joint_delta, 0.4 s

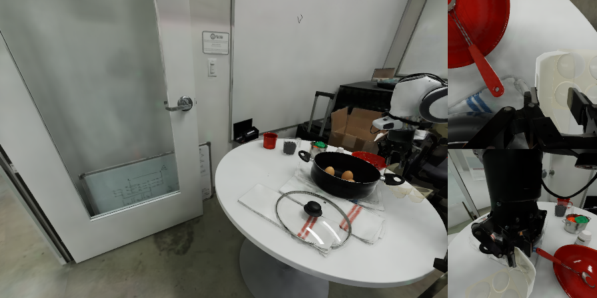R joints -56 34 27 -127 -45 143 -76, 433 -236 120, -18 -11 -98, -98 13 16, 34. Camera 338 711 516, 72 -52 -46, -58 -81 1

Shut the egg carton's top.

R512394397333296753727466
